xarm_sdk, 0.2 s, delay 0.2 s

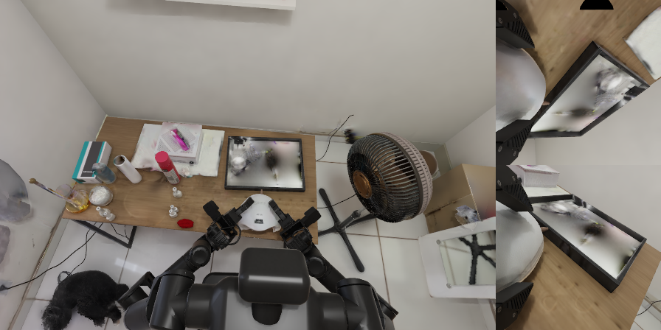R 400 -74 73, 73 30 -62, -36 -60 -71, 108. L 408 69 72, 68 -38 -62, 28 -65 71, 108. Camera 32 58 1183, 46 1 -89, 5 -100 2
right.set_servo_cartesian([400.0, -74.3, 72.7, -130.8, -19.3, -51.7])
right.set_gripper_position(848)
left.set_servo_cartesian([408.2, 69.2, 71.6, 131.3, -19.8, 44.3])
left.set_gripper_position(850)

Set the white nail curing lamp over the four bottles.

right.set_servo_cartesian([395.3, -59.5, 66.3, -129.6, -18.0, -50.6])
right.set_gripper_position(803)
left.set_servo_cartesian([400.0, 52.4, 64.7, 129.9, -18.1, 42.6])
left.set_gripper_position(808)
